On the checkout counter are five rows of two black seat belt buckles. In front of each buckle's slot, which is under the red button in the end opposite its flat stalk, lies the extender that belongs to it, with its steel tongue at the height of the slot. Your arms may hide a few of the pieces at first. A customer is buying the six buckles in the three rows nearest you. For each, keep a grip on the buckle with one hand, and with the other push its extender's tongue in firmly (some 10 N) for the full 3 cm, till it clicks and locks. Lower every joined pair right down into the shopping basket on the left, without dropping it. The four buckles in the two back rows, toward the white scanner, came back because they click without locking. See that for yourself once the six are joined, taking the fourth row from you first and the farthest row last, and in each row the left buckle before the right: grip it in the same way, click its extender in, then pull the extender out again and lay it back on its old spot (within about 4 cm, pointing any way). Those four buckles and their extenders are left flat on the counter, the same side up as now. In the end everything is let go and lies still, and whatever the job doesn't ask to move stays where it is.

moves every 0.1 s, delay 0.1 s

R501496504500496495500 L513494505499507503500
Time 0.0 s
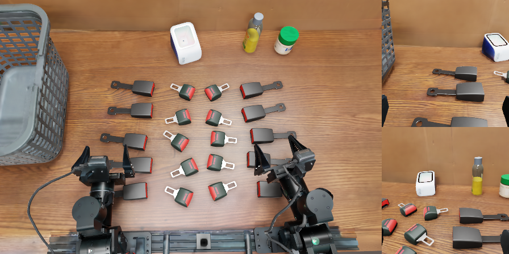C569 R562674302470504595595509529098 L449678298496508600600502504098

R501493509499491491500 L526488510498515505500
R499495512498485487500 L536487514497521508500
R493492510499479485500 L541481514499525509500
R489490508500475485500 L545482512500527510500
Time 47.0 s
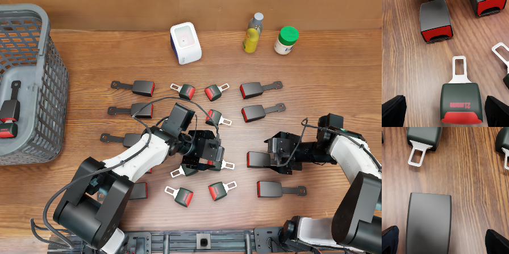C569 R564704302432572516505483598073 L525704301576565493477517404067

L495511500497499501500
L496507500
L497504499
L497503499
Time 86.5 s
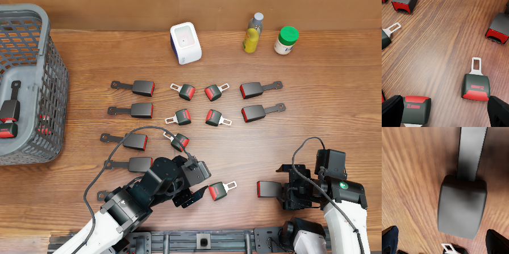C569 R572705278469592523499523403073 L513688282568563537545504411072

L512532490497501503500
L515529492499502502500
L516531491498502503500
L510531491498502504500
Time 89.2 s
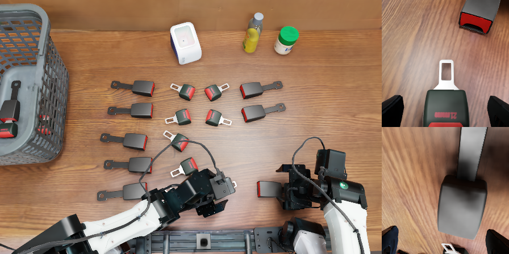C569 R572705278469592522498523403073 L528706276569567528534503406072

R499517495487502504500 L497519501496497504500
R499519495487502504500 L496520501496498505500
R498519495487501503500 L496519500497499505500
R498519494487501503500 L496518500497499505500
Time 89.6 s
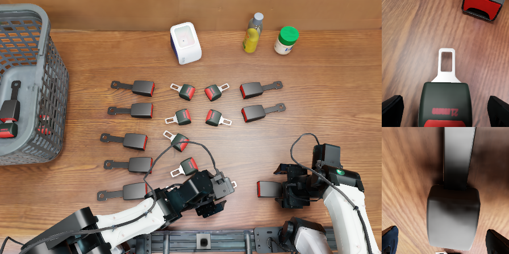C569 R572710277465593510497509400073 L527712275565571526536501407072

R498519492487501503500 L496518500497499505500
R499520491487501502500 L496518500497499505500
R499519491488500502500 L496517499497499505500
R499518490488499502500 L496516499498500505500
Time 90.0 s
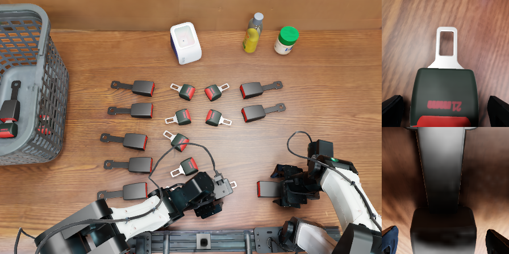C569 R572717276462592497497495400073 L525718275561576524536500407072

R499512492492499501460 L498511499499500503460
R499510492495499500460 L497510498498500503460
R499509487494499499479 L495510498498500504478
R500510481493499498482 L495511497498500504480
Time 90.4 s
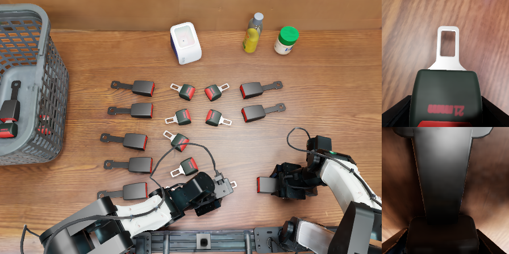C569 R572718278459591495496493400049 L526718275561576524537500407051

R500510481493499498482 L495511497498500504480
R500510481493499498482 L495511497498500504480
R500496485500499497490 L498496500500500500490
R501482491509500495490 L501481502502500496490
R501470496517500493490 L503468503504500493490
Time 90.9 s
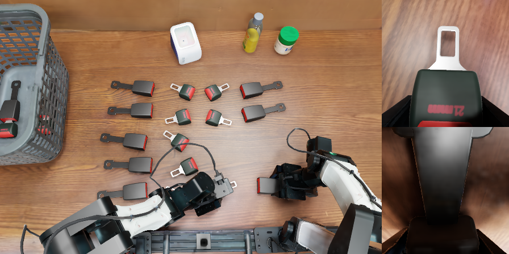C569 R572717277461592496497494400049 L526718275561576524537500407051

R499463507524500495490 L508456506507500488490
R499463512521499498490 L516447509508501487490
R498464514516498500490 L520445510508502488490
R504466517509497505490 L530450504504508495490
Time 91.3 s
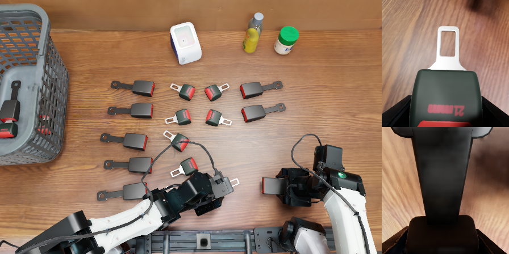C569 R573708277468594514497513401049 L526709276566570528537502407051

R511465521506496508490 L540449499502513501490
R521471517503493509490 L546454497501518506490
R526477510501490510490 L551460496501520509490
R531480504500488509490 L551467497501521510490
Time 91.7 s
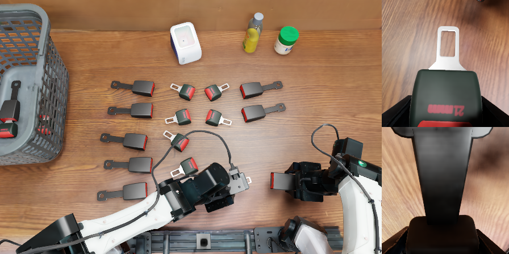C569 R579701279462592510494509401049 L535698276561577520529502404051

R532483503501486508490 L550470497501520509490
R523486504504488505490 L538475498502516504490
R516489504505489503490 L534478498502515503490
R510489502504492502490 L530480497501514505490
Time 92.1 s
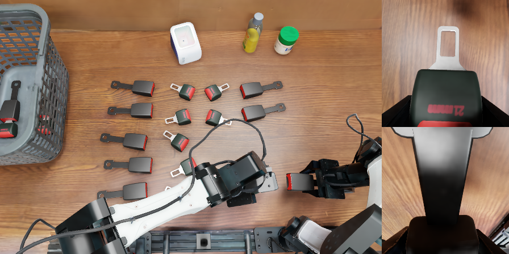C569 R589698278454589501502502400049 L546693276550586509513503401051

R509490502503494502490 L532480498500514504490
R508490502502496502490 L530481498500512502490
R505491503502497502490 L522484498501509499490
R498493503502499502490 L515488497502506497490
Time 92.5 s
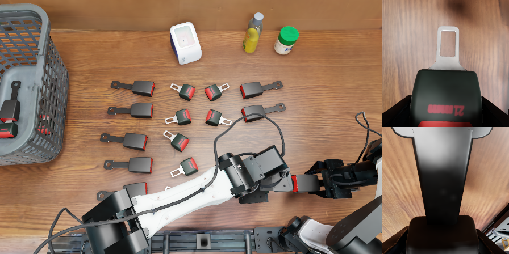C569 R592698278452588498507502400049 L552691276542590503504502400051

R494494502502500503490 L509491497502503497490
R491495500501500504490 L508493499502501498490
R488496499500501505490 L506494500503500498490
R486496498499501505490 L505495501503499498490
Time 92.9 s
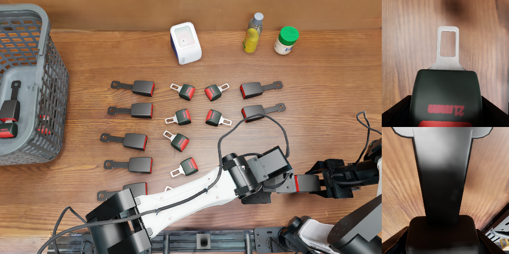C569 R592698278452587498508501400049 L553691275542591504502503400051

R484497497499501506490 L504497501503498498490
R484497497499502506490 L503498500
R486496498500502506490 L502497499
R488495500500502505490 L503495499
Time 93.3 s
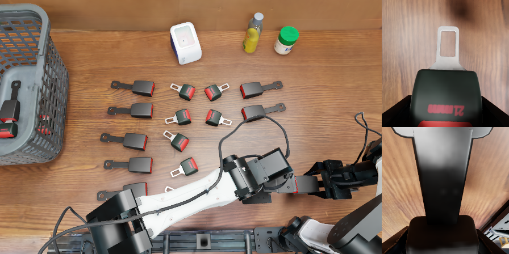C569 R591698277451587496508500400049 L554691276542590507504505400051

R488495500500501505490 L503494498
R488495500500501505490 L504494498
R489495500501501505490 L504494498
R492496501501502503490 L503495498
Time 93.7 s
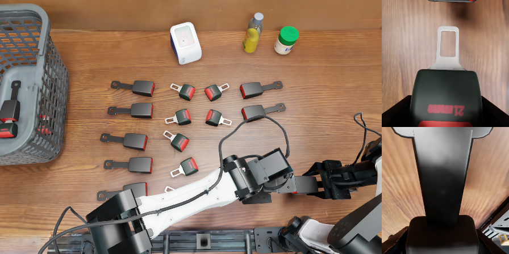C569 R590698276449586496508500400049 L554691276542590507504506400051

R494497501 L502495499
R496498501 L502495499
R498498500 L501496500
L501496500
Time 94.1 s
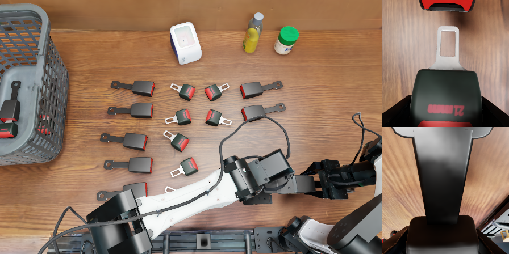C569 R588697277447585497506500400049 L554691276543590507504506400051

L501496500
L501496500
L501496500
L501496500
L501496500
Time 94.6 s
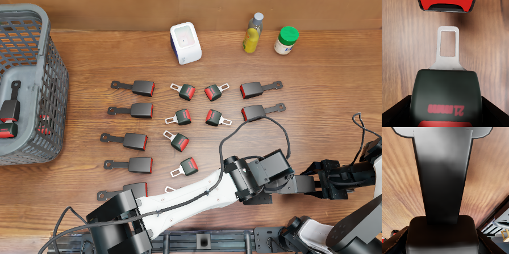C569 R588697277447585497506500400049 L554691275543590507504506400051

L501497500
L501498500
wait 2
R497500501500498500490 L501499500499499500490
R495500501500497501490
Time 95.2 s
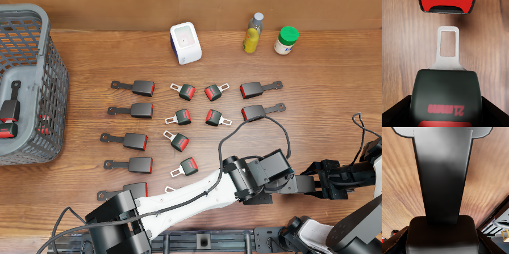C569 R588697277447585497506501400049 L554690275543590507504506400051

R492500502499496501490 L501499500499498500490
R493499501499497501490
R493499501499497501490 L501499500498497500490
R492499502499497501490 L501499500498497499490
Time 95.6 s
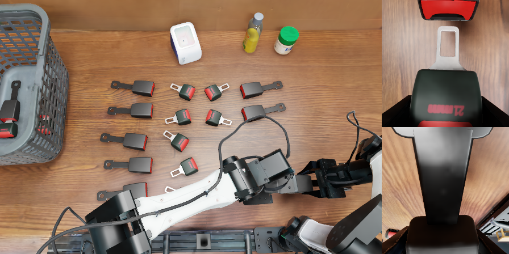C569 R586697277447585494510500401049 L554690276543590507506505400051

R493499502500497501490 L501500500498497500490
R496499502
R498499501
hold
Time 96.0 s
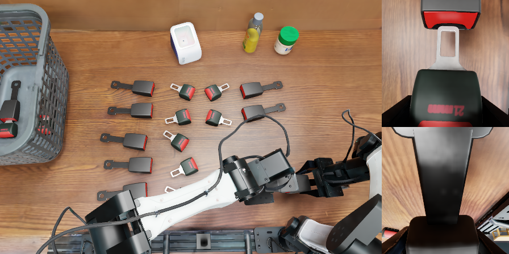C569 R585697277447584493513499401049 L555690276544590507508504400051

hold
hold
hold
hold
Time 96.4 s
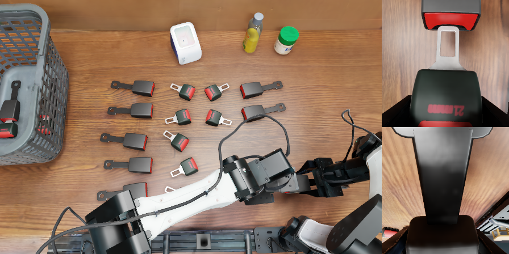C569 R584696277447584493513500401049 L555690276544590507509504400051

hold
L499502500
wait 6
R500499501
R500498501
R500497501500500501490
R501497502 L500502500500499500490
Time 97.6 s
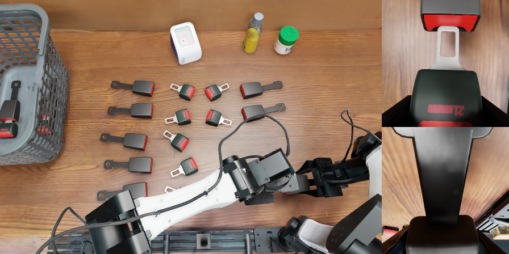C569 R584696277446584492513499401049 L555690275544590507509504400051

R502497503
R503498504
R503498504
R503498504
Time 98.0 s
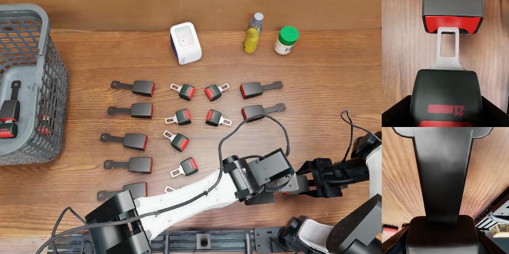C569 R583696277445583492513499401049 L555690275544590507509503400051

R503498504
R503498504
R502499503
L499502500
L499502500
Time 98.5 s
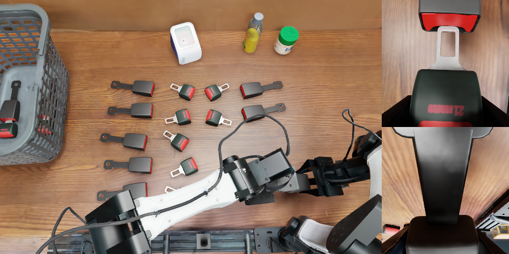C569 R584695278446584493513500401049 L555689276544590507510503401051

L498502500
L499502500
L499502500
L499502500
L499502500
L499502500
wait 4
R499500500
R497500500499500500490 L500501500499499500490
R493500500498499500490 L500500500
R490499500497498501490 L500501499498498500490
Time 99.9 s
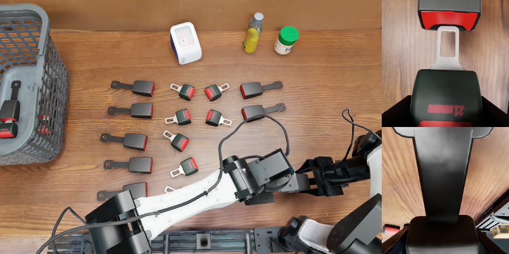C569 R584695278445583492514499401049 L555690276544590507510503401051

R486497501497498502490 L501500499498497499490
R483496501497499504490 L502499499498497498490
R478492503498501508490 L506496498497497496490
R475490504498502510490 L509494497497498495490
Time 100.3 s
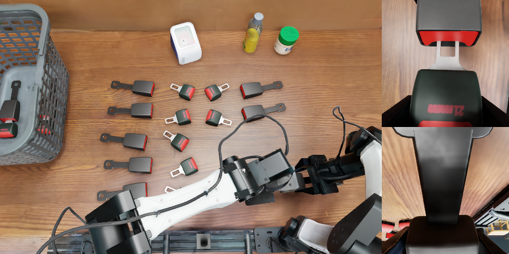C569 R580695278444582488518498402049 L555690276544589508512502401051

R475489504499503511490 L510493496497499495490
R470487503500505515490 L514490495498501493490
R466485503500506518490 L518487494498502492490
R464483503500506520490 L520486494498503491490
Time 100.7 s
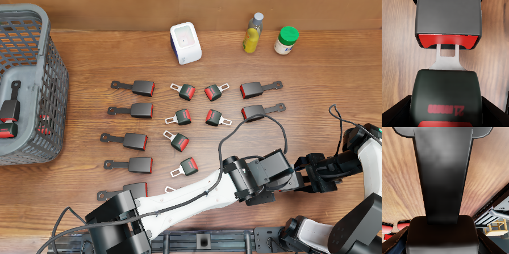C569 R579695279446583486519496402049 L555690276544589508515501401051

R464483503501507520490 L520486494499504491490
R462482504501507521490 L522484493499504490490
R460480504500508523490 L524483493499505489490
R457478504500509525490 L526482492498505488490
R455477505501509526490 L528481492498505487490
R453476505501509527490 L530480491498506487490
R454476505501509527490 L529480491498506487490
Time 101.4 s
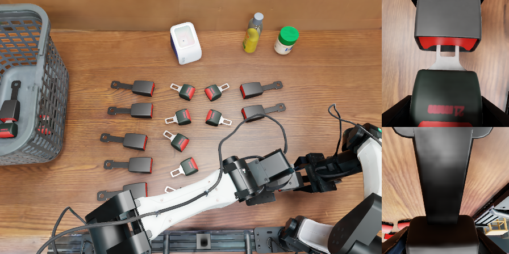C569 R579694279445583486519496402049 L555690276544589508516501401051

R454476505500510527490 L528480491498506487490
R457477505501510526490 L527481490498506488490
R457477505501509526490 L527481490498506488490
R457477505501509526490 L527481490498506488490
R457477505501509526490 L527481490498506488490
R457478505501509526490 L527481490498506488490
R457478505501509526490 L527481490498506488490
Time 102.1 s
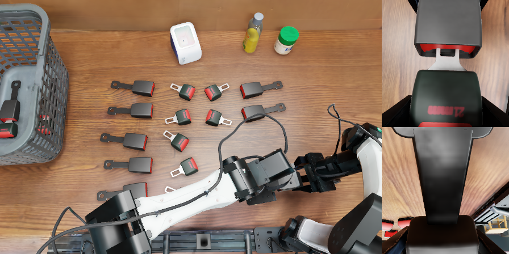C569 R578694279444582487518497402049 L556690276545589509516502401051

R459479505501509524490 L525482489497506489490
R459479505501509524490 L526482489497506489490
R459479505501509524490 L526482489497506489490
R470485503501506518490 L519487492498504492490
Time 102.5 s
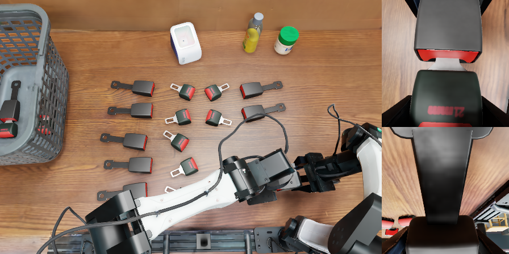C569 R577694279443581487518497402049 L556690276546589509516502401051

R481491502501504511490 L511493495499503495490
R490495501500502506490 L505490501501502496490
R498498500500501501490 L499488507502500497490
R486492507500500505490 L488481513503500494490
R473485513499500508490 L478473517503500492490
R473485512499501509490 L478473515503501492490
R470483514499503510490 L476469516503501492490
R467482515497503511490 L473468516503501491490
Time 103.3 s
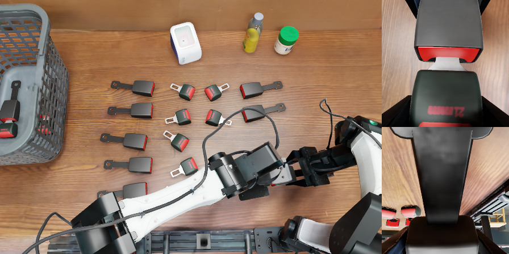C569 R572690283440579486521498402049 L551687280549587511517502402051

R465481516497503511490 L471466517503501490490
R463479517497503512490 L469463517504501490490
R462478517497503513490 L468463516504502490490
R464479516497503513490 L470465515503502490490
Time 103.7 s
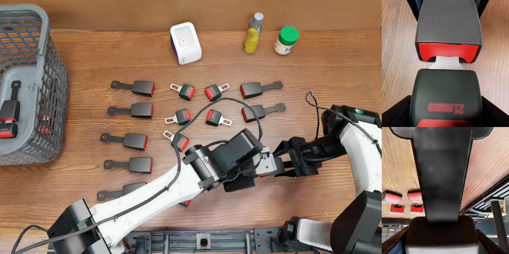C569 R563685288434573484522499403049 L541681285554584512519502402051

R463479518497503513490 L470465515503502490490
R462478519497503513490 L469465515504502490490
R463478519498503513490 L471466515504502490490
R464477518498503514490 L474461515506502489490
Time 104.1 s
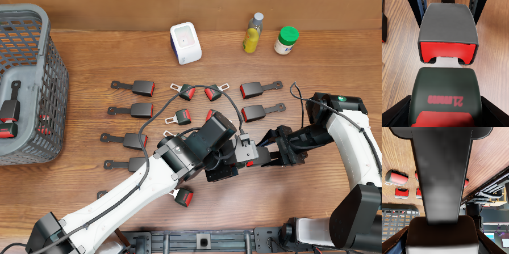C569 R552680294428567482523499403049 L531674290559580514520502402051

R465477517498503514490 L476458516507502488490
R464476517497502514490 L477453517508502487490
R462474518497502515490 L475451518508502487490
R459472519497502516490 L473449519509503487490
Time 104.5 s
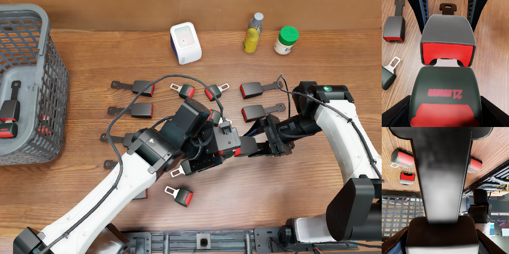C569 R543676299423561481524500403049 L523667296564575516522502402051

R461471517497502516490 L475449517509503487490
R460469517497502516490 L475451518509503487490
R459468517496502517490 L474453519509503487490
R460468516496501517490 L475456518509503488490
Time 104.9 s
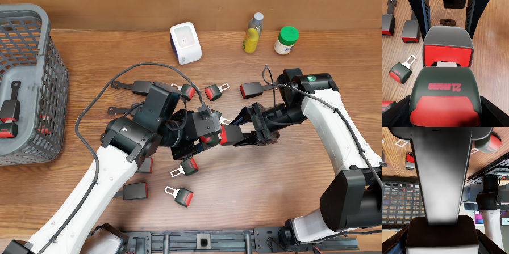C569 R533671305418554480525501403049 L513660302569570518524501403051

R460466514495501518490 L475457518509504488490
R459465515495500518490 L474458519508504488490
R463467513495500517490 L478461517508504489490
R465466512495500517490 L479462517508504489490
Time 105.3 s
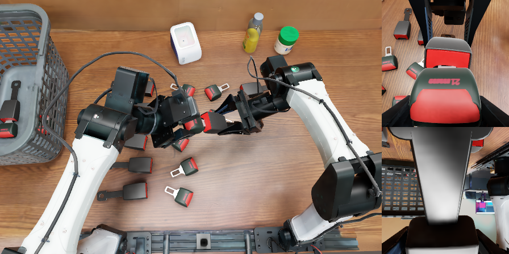C569 R522665311414546478525501403049 L503653308574564520525501403051

R465464511495499518490 L479461516509504488490
R479481509496500510520 L489452505512506486490
R494499506496502502520 L501444493515508484490
R500505502498502499514 L508446489515509485490
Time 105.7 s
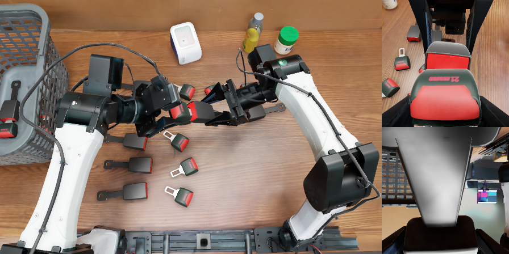C569 R514661316410538477525500403060 L496649312576561522527502404051

R502511502499501496500 L511447487514509485490
R502511501499501496500 L510448488513508486490
R509506502500501492500 L495453485512507485490
R515502503500501487500 L481458482511507484490
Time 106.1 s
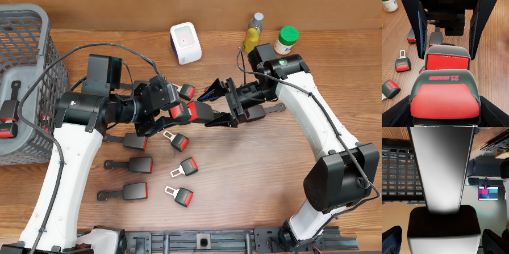C569 R514660316410537477524499403067 L495649312577560522526502403051

R515501506503500486500 L478460482512507484490
R512508508504500489500 L482447487518505485490
R510514508503500491500 L485435490522503485490
R508516506501500493500 L484425492524500486490
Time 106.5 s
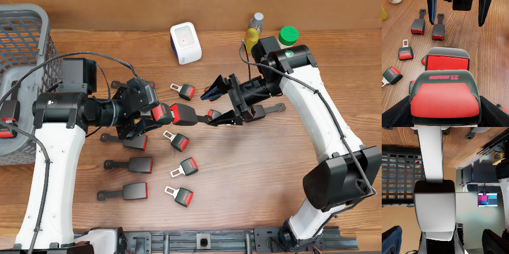C569 R516656316413544477525498403067 L484649311577559524530499405051

R507514505501500494500 L493428492523502486490
R506513501503500495500 L492430492522501487490
R505513497504499495500 L487433492519499487490
R504512492504498496500 L480433496519496488490
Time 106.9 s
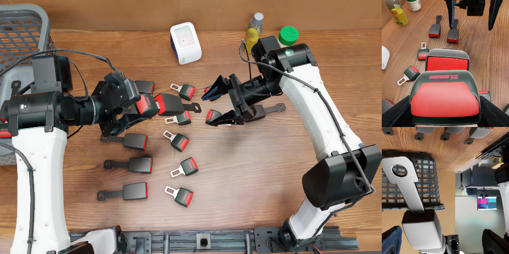C569 R517657316414546477525498403067 L476641313575556534537507407051

R502512488508496496500 L478433498520495489490
R499510485514493497500 L479435499519496489490
R499508484516492497500 L482439498518497489490
R498510483516491497500 L481439499517497489490
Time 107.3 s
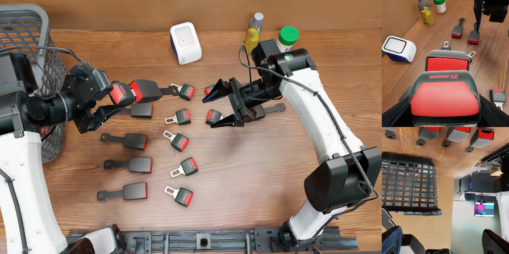C569 R517660315416549478528505404067 L464632315569553549550514415051

R498512484517491497500 L481439498517496489490
R498514485517492496500 L481438499518495490490
R498514485517492496500 L481437498519495491490
R499513484517492496500 L481436497519495491490
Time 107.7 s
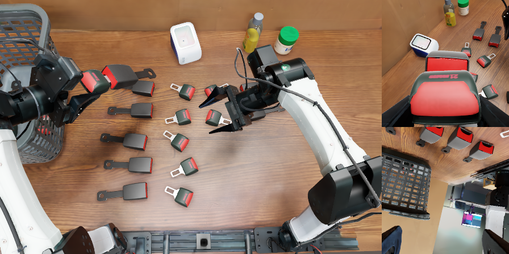C569 R516662312417553480536521409067 L451624318562550561561518423051

R500514485517492496500 L482437497518496491490
R500514485517492496500 L483438497518496492490
R499514486517491496500 L484438497518496493490
R499515486517491496500 L484438496519495494490
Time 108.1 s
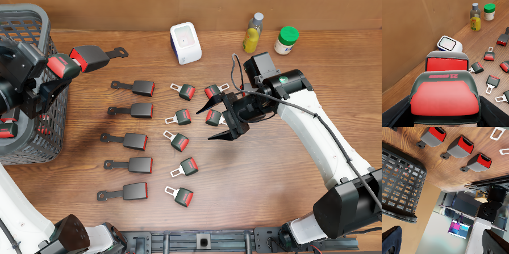C569 R515665309419557483543535417067 L439615321552545573572523434051

R500515486518492496500 L483439496519495495490
R500515486517492496500 L483441495517494495490
R500514486517492496500 L483443495515494496490
R500515487517492496506 L482446495515494497490
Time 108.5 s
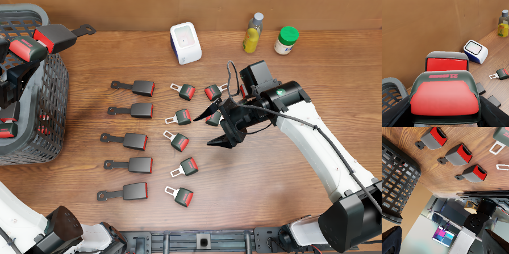C569 R513667306421560486549548428067 L426606323540538583581529448051

R500516487518492495506 L480449495514493498490
R501515487518492495500 L479452494513493499490
R501515487518492495500 L476458495512492499490
R501516488518493496500 L474463496511492500490
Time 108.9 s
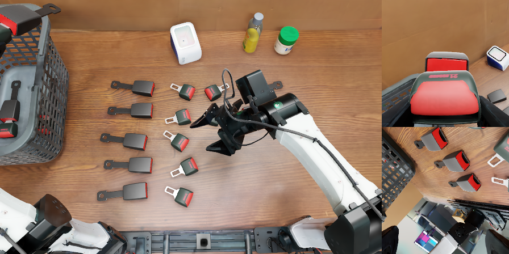C569 R512670303423563490556559441073 L413599326527533590588530462051

R501516488518493496500 L473467495510491500490
R502515488516493496500 L476479497507493500490
R502514490515494495500 L480488498504494499490
R501514491515494496500 L482494500503495498490
